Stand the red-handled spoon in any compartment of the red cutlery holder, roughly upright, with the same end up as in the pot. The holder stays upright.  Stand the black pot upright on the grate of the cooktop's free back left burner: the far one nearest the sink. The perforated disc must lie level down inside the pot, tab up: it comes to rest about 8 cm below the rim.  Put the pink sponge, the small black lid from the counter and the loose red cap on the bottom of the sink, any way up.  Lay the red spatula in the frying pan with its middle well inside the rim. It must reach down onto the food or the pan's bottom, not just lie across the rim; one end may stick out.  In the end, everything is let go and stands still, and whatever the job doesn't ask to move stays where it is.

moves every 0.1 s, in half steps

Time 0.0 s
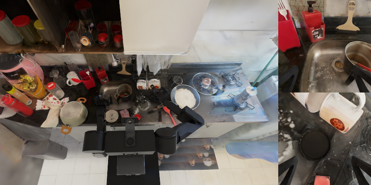C560 R546783407498583556577466554099e613756339 L433781401498537593600498503099e426807292

L508498504500502500500e494498506
R498504498 L524490511500508498500e479496521
R498504498 L553482522498518498500e458488542
L571478529496526502500e437478563
L585486528492530504500e424470575
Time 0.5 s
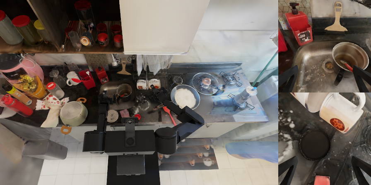C560 R546783407498583556577466554099e613756339 L445779404511539591599495491099e418804300

L585504518486532507500e418460576
L580520508479532511500e418452576
L562534499477526515500e423446572
L547544490475522515500e431446563
L527550485475518517500e442450551
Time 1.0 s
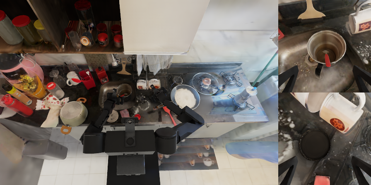C560 R546783407498583556577466554099e613756339 L462784404527555579595496469099e402794315

L511542488481512515500e456458538
L500526494488506509500e471472523
L494512500494500506500e487486511
L494502504
L494500506
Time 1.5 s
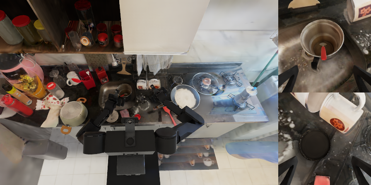C560 R546783407498583556577466554099e613756339 L464790401528565571593499464099e396788320

L494500506
L492500506
L494500506
L494498504
L496500502
hold
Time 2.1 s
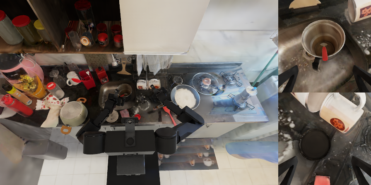C560 R546783407498583556577466554099e613756339 L463790402527565571593499464099e396788321

hold
hold
L500506506500498500460
L504510510500496500460
L507514512500494500460
L515514513500494498474
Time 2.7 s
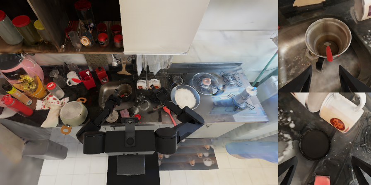C560 R546783407498583556577466554099e613756339 L461793404523566572595502468044e397788321

L523518517498498496490
L527524521
L523532529
L525538529
L527530521
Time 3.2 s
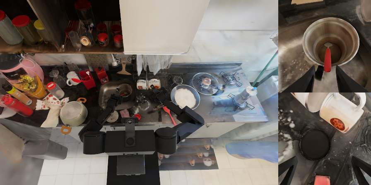C560 R546783407498583556577466554099e613756339 L463799410521565573596502470037e400790323

L523520513
L522508507
L522506505
L522502501500504496462
L522498499500504494462
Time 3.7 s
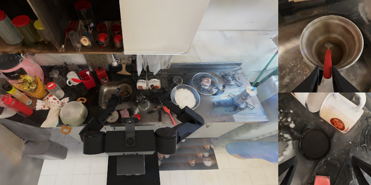C560 R546783407498583556577466554099e613756339 L463802412521565573595502470018e401790324

L520498499498502494477
L518498499498502496487
L518498499500502496488
L514498501500500496488
L508470496
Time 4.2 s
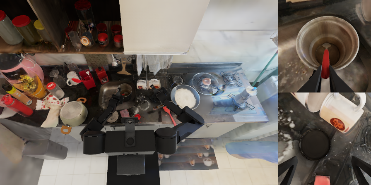C560 R546783407498583556577466554099e613756339 L465802412522566572595501470013e402790325

L504440494
L496398490
L495368484510502496490
L485350483514502497490
L479354481514502497490
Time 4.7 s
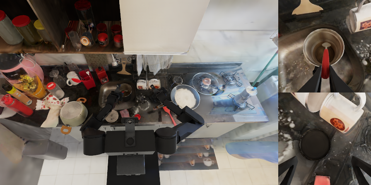C560 R546783407498583556577466554099e613756339 L466780408524567570595499468013e401785332

L473358479514500499490
L475362477512500499490e457424558
L485406485512500499490e462440540
L486454491512502507490
L497504488
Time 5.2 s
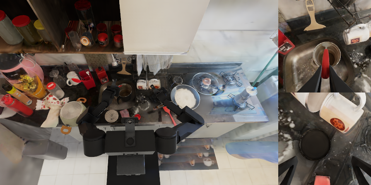C560 R546783407498583556577466554099e613756339 L462758407525563574595499469013e396774342

L497508488
L494502490
L494502492
L494502494
L494502496
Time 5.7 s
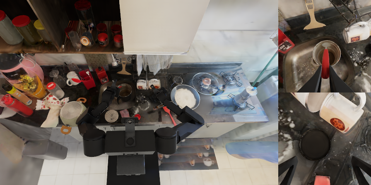C560 R546783407498583556577466554099e613756339 L462759406524563574595500469013e396775341

hold
hold
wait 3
L474484507498494504490
L449470512498486508490
L433452521504482508490e431400525
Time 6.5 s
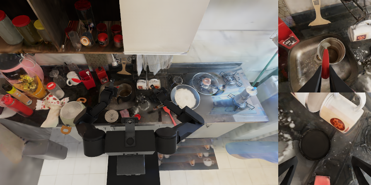C560 R546783407498583556577466554099e613756339 L455757406518566573597501475013e391769341

L455456518506492510490
L459466512504492510490
L457470512500488506490e457418512
L437456517500484510490e446390509
L449454518506488510490
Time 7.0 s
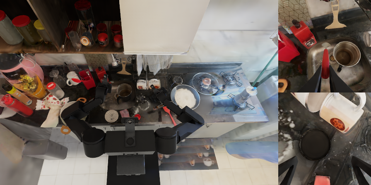C560 R546783407498583556577466554099e613756339 L443750409505565575599509485013e379749344

L445460517500486510490
L423460520495480512490e460398492
L403436530501476514490
L408440532503476512490
L431464525498480508490e480428489
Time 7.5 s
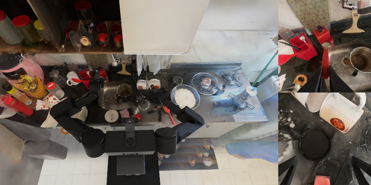C560 R546783407498583556577466554099e613756339 L426739412488565575598518500013e370729341

L453480518496486506490e488438493
L443462521502484506490
L441466521498484506490
L425462525498480508490
L445468519500484504490e491446488
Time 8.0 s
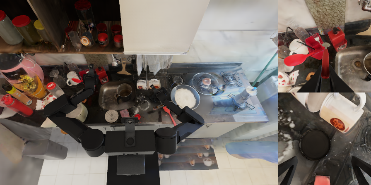C560 R546783407498583556577466554099e613756339 L413732415476565572596524511013e367718338

L445474523498486502490e493446488
L437470529498486506490
L418464536498482506490
L441474525498486502490
L446486532496490498490e498464492
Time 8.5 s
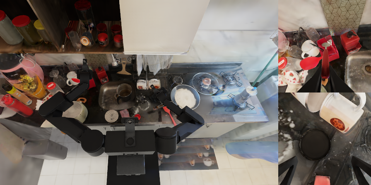C560 R546783407498583556577466554099e613756339 L402727420467565569594528518013e366711335

L444490543492496496490e500460494
L421480552494490500490
L438484537496488496490
L452508536492492494490
L462524544486500491490
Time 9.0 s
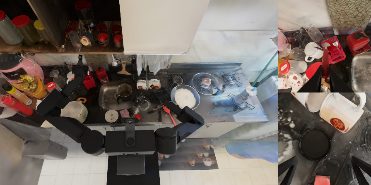C560 R546783407498583556577466554099e613756339 L392729428468570563594529515013e366707335

L456528548486496489490e513484519
L470540545484496489490e519486525
L484552539482500493490
L494546536486500491490
L493556530486500491490
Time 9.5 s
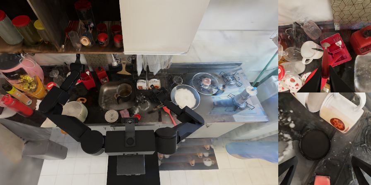C560 R546783407498583556577466554099e613756339 L384740436474580553596524511013e369706339

L495570528484500491490
L495562524488498493490
L503562522490500494490
L505566520492502494490
L505562518492500494490
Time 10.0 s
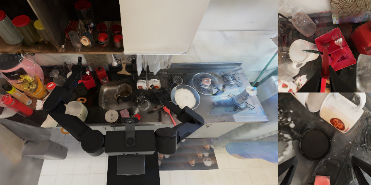C560 R546783407498583556577466554099e613756339 L382756440478586547597521508013e371711343

L505554514494498496490
L505542516
L509534514
L510528510
L510514510
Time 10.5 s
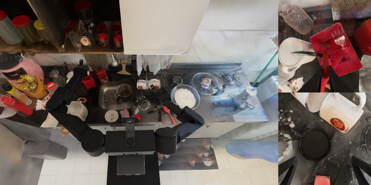C560 R546783407498583556577466554099e613756339 L382764441477586545597521508013e372715345

L510508510
L510504510498500498522
L512504509498500498522
L512502511500500498518
L512500509
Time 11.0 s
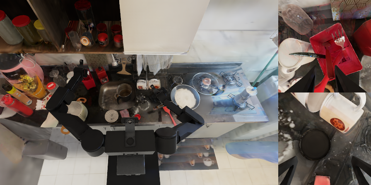C560 R546783407498583556577466554099e613756339 L382764442478586545597521508033e372714345

L519460487
L522420465
L525412471506506498500
L511426480508504500500
L499466484
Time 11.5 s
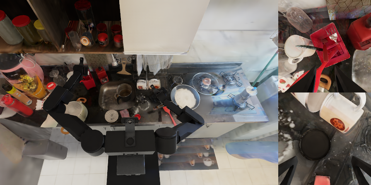C560 R546783407498583556577466554099e613756339 L387754437479587544598520507033e371710343

L498478490e495478488
L496484492e494480490
L490482494
L492488496
L492490494
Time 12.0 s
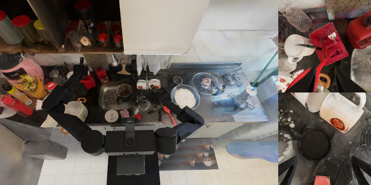C560 R546783407498583556577466554099e613756339 L387753436479588544598520507033e371708342

L492490494
L492490494
L494492498
L498494500
hold
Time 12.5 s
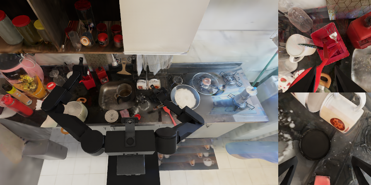C560 R546783407498583556577466554099e613755339 L387752436479587544598520507033e370708342

hold
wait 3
R507456488498502502460
R513414475498506504460
R520384465504506506460
R530380457506506504470e554368497
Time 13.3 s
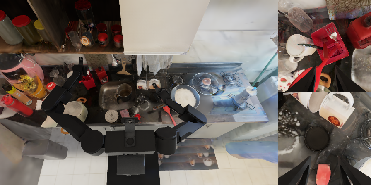C560 R548770401496585552581472551044e617748339 L387752436479587544598520507033e370708342

R543420446504504496485e555380475
R537456438502500498500
R531480431496500502500
R535486432498502502500
R537488432500504502500e537436432
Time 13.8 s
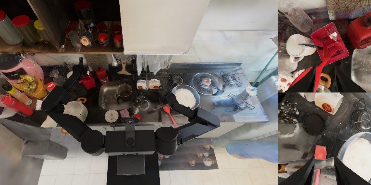C560 R557761388498586552583472549034e627731330 L387752436479587544598520507033e370708342

R539494428498504500500e535430426
R541492428498502498500
R535494432500502502500
R539498430498504500500
R524498453
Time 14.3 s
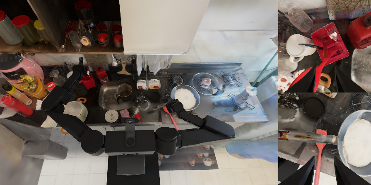C560 R567761370499587550585475545034e634714308 L387752436479587544598520507033e370708342

R524500455498502500500
R524506447498502504500
R547508426494508498500
R543524434494506500500
R520524455496504498500
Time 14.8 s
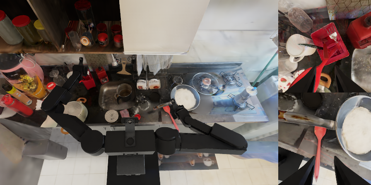C560 R574761361497586552587477543034e633699291 L387752436479587544598520507033e370708342

R522536455490504502500e496494456
R507522472e501512468
R509504488
R504496498
R500496502
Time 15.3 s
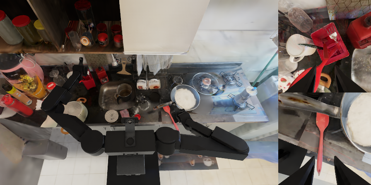C560 R576767355497589546588481543034e633698286 L387752436479587544598520507033e370708342

R500496502
R500496502
R500496502
hold
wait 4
R506528496494504502500
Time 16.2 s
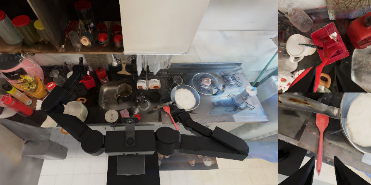C560 R576767355497588547588480543034e633698286 L387752436479587544598520507033e370708342

R510558490488508503500
R513576487482508505500
R508562490484504503500
R508552494486504503500
R508548496488504503500
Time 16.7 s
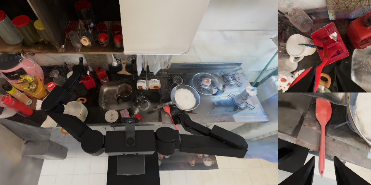C560 R578778353496592540591486540034e634700291 L387752436479587544598520507033e370708342

R508548494488506503500
R506540496490504504500
R502536494490504502500
R504532494490504502500
R498530494492500504500
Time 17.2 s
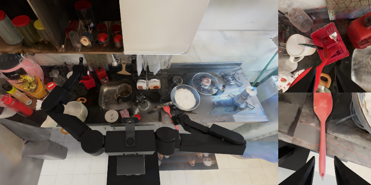C560 R580784352496593536592489538034e634702295 L387752436479587544598520507033e370708342

R504526496492504502500
R504528494490504502500
R500528494492502504500
R502524494492502502500
R500518494494502502500
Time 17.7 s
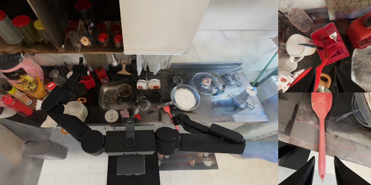C560 R581787352496594534593491537034e634702296 L387752436479587544598520507033e370708342

R496512498
R498512494
R498512494
R498512494
R498508500
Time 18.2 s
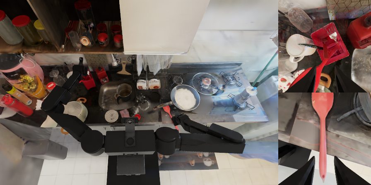C560 R580788352495594533593492537034e634703297 L387752436479587544598520507033e370708342

R498506500
hold
hold
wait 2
R498530508
R495558516
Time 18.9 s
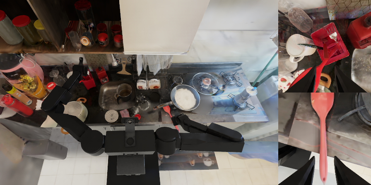C560 R580790352495594533593492536034e634704298 L387752436479587544598520507033e370708342

R494552510
R499538512
R503538516
R503536512
R498522508
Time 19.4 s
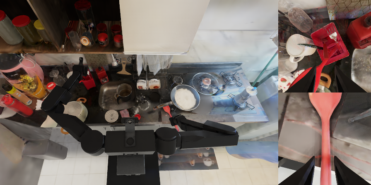C560 R579802355494595531593494536034e634712308 L387752436479587544598520507033e370708342

R504508506
R504504506
R502502504
R500500504
R500498504502498498465
